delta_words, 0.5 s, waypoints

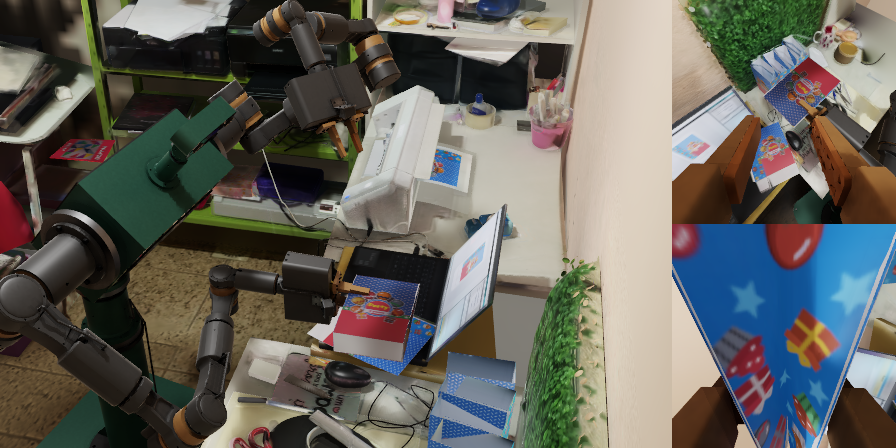R 50 1014 1203, 97 0 -23, 1 100 5, 23. L 26 771 1339, 37 70 -61, -85 0 -53, 27. Base. Camera 1283, 0 58 82, 100 0 0

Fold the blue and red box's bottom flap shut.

R left 1 down 1 tipaway 51 tipright 12 close 23 L tipaway 0 close 1 B500500500
